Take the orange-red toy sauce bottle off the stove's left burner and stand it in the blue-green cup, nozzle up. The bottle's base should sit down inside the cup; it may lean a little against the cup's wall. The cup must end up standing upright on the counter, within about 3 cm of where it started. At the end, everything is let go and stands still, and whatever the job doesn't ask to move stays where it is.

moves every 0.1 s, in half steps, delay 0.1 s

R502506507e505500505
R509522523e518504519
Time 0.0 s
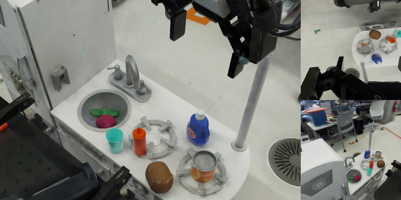C551 R518583333499600496429502570087e420475282

R519548550499498498500e540510540
R529582583e566518569
R537618614499498496500e590532598
R539654637e610550623
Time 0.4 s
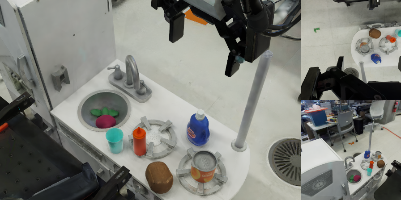C551 R519589340500600495427503569087e424476286

R534686652500500498500e622572644
R521716663500498498500e622596659
R518664624e590580622
R504678622e583598625
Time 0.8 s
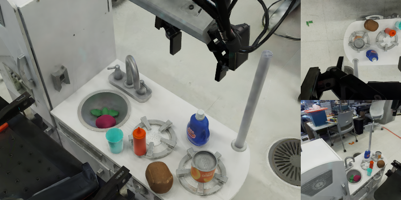C551 R521611357501600495426504567087e437482301

R487694622504502499500e575614625
R465726627506502499500e571638634
R470678598e551612605
R456694588e543628605
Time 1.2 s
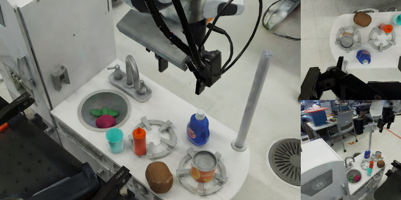C551 R517638373501600496425504566087e448496318

R448696578504504499500e534638599
R431706572506504499500e525648594
R422708559506504499500e516654588
R425690546506506499500e509644576
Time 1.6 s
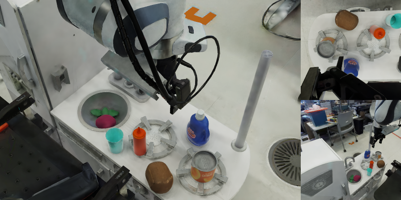C551 R504671384499600497424502565087e454516334

R443652534504506499500e503622556
R467602525504506499500e499586537
R493552521505504497500e499550520
R508518518503504497500
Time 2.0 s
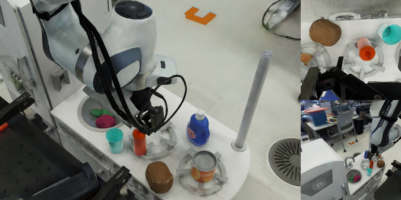C551 R493694387498600497425501566087e454533342

R512500517
R511496515
R508498510
R505500505
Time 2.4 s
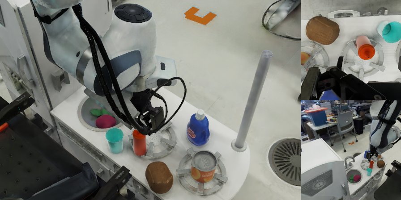C551 R494695389499600498425500566087e455535343

R503500505
hold
hold
hold
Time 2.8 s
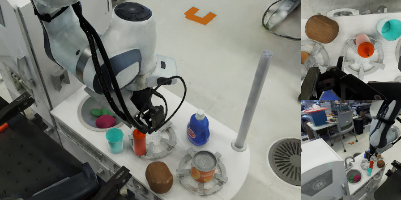C551 R494695389500600499426500567087e454535343

R500504498
R500504498
R500502498
hold
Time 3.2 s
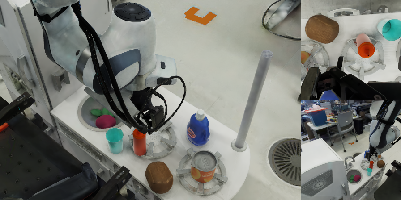C551 R494695389500600498426501567087e454535343

hold
hold
R499512498500500502476
R499524498497500503476
R499542498497500505480
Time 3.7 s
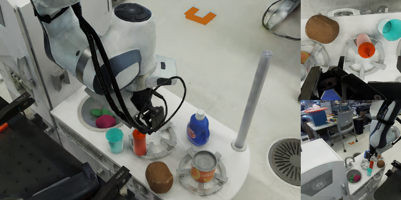C551 R494696389500600498426501567084e454536344

R499554498497500505490
R499556498
R500542498
R502536500497502503500
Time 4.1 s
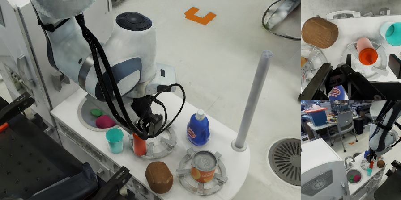C551 R494702388499600497426501567063e454541345

R503528503
R503524503499502506500
R502522500
R502518499
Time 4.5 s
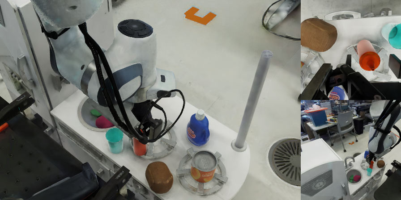C551 R494706389498600496426501567063e455546345

R500518498499500506500
R500518498
R500520500
R500514500
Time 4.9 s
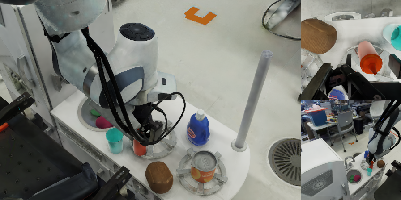C551 R494709389498600495426501567063e455548345

R500510500
R500504500
hold
hold
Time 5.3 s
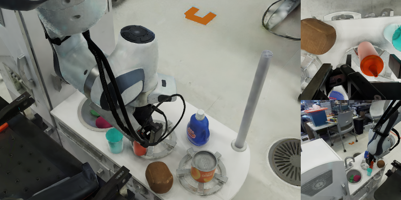C551 R494710389497600495426501567063e455550345

hold
hold
hold
hold
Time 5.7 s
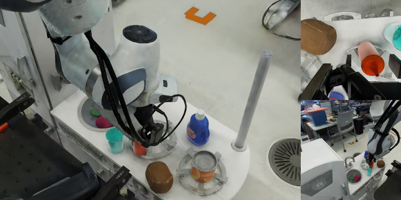C551 R494710389496600495427501568063e456550345

hold
hold
hold
hold
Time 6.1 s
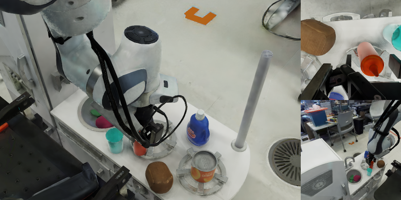C551 R494710389495600495427500568063e456550344

hold
hold
R500500498498500500460
R500500498498500500460
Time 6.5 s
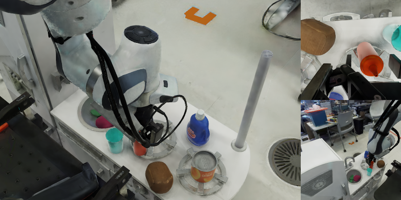C551 R494711389495600495426500567061e456550345

R500500498498500500460
R500500498499500498460
R500500498499500498460
R501500496499500498466
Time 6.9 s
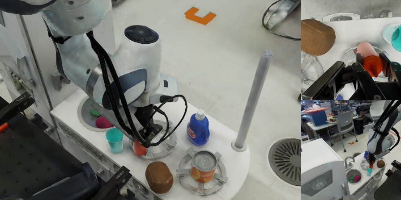C551 R494710389495600495426500567033e456550345

R501500496499500498467
R501500496498500500467
R498492493
R496482491
R496466491
R496450493
R493420494
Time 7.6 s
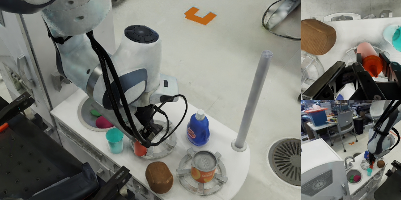C551 R494710388495600495426500567033e456549344

R489392495
R465382500
R441380504
R427410505
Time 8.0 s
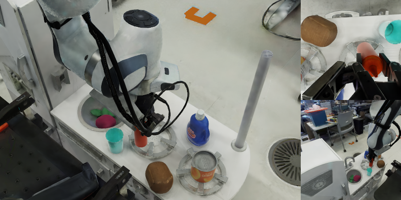C551 R494700390496600495425500567033e454541344

R423442502
R433468498
R448482496
R462486497
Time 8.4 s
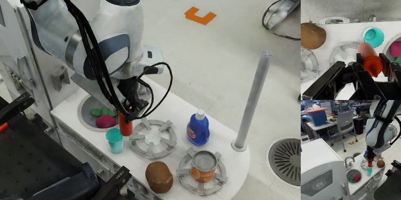C551 R484693393495600494425500566033e449532345

R476484498
R482486500502506499490
R485490501503506497490
R485494503503504497490
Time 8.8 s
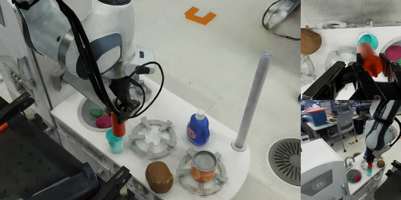C551 R480693393495600493425501566033e448532346

R485498505505504497490
R486498505505504497490
R491498504505504497490
R495498503505504497490
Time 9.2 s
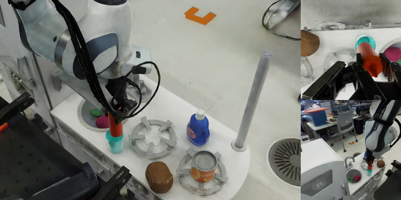C551 R478694393495600493425501566033e447532347

R497496503505506497490
R497496503505506497490
R496496501
R496496501
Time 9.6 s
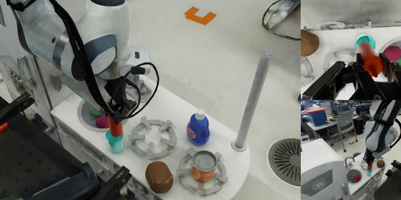C551 R478694393496600494425501567033e446532347

R496496501
R498496501
R500494500
R500494500
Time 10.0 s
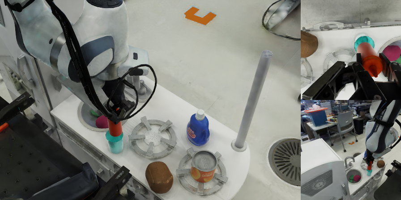C551 R477694393496600495426501568033e446532347

R502494500
R500496498
hold
hold
hold
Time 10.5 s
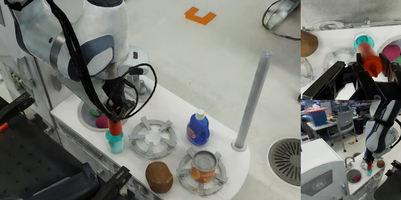C551 R477693394496600495426500568033e446532347

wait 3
R499506504
R498512508
R498520508
R498526508
R498534508
R498540508
R500546510
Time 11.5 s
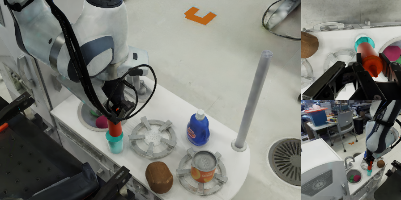C551 R477694393496600495426501568033e446532347

R501550513
R501556513
R501560513
R501564513
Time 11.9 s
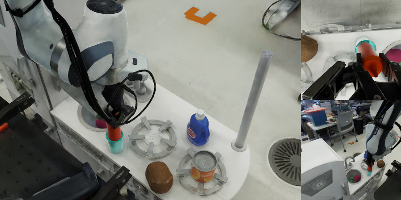C551 R477698392495600493426501568033e446535348

R501564513
R503556515
R502552517
R502546517
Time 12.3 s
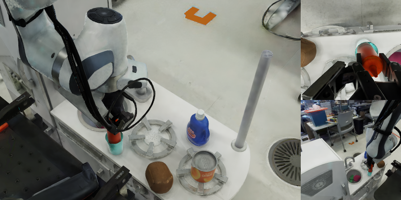C551 R476703391496600493426501568033e447539349

R502544517
R500542516
R500542516
R501542515
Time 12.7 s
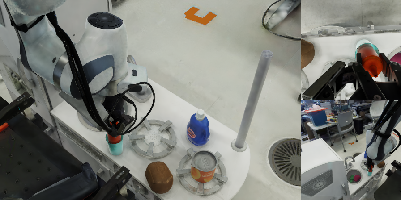C551 R476705391496600493426502567033e447542349

R501540515
R501536515
R500530516
R502528517
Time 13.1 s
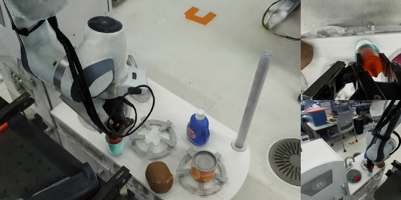C551 R476708391496600493426502567033e447544350

R500524516
R501522513
R500518508
R501510504
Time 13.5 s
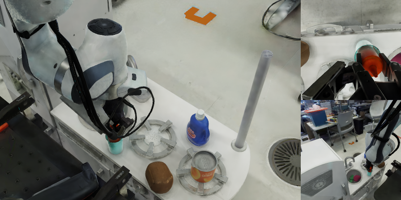C551 R476710393496600494426501567033e447547350

R501504502
hold
R502496499
R500496498
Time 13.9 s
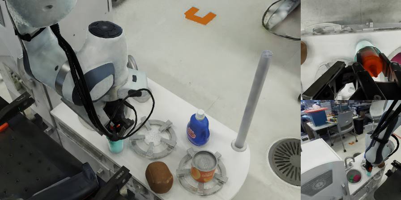C551 R477711393496600495426501568033e447548350

R499496498
R499496498
R497496497
R499496498
R499496498
R499496498
R499496496498498500540
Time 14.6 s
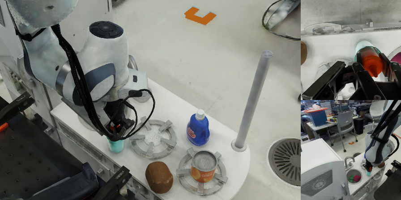C551 R477711393496600495427500568033e448548350

R499496496498498500540
R499496496498498500540
R499496496498498500540
R499482496498498500536
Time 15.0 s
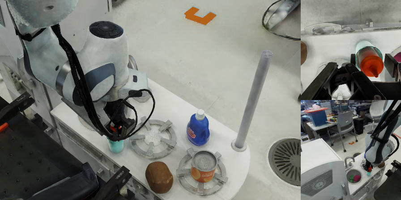C551 R477711393496600495427500568055e448548350

R499466496498498500527
R499432496498498500518
R497402495498498501508
R498378493
